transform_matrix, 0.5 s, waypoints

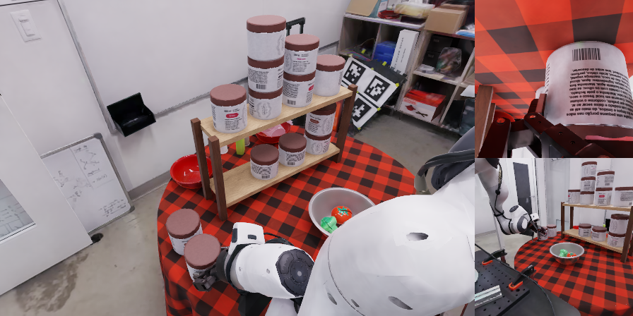R 657 302 57, 71 6 -70, -8 100 1, 88. Camera 294 493 720, 59 -50 -63, -68 -73 -5
matrix: -0.701 -0.082 0.708 0.657 -0.054 0.997 0.062 0.302 -0.711 0.006 -0.703 0.057; gripper: 0.088

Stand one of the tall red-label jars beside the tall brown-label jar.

matrix: -0.711 -0.046 0.702 0.625 -0.034 0.999 0.031 0.299 -0.703 -0.002 -0.711 0.092
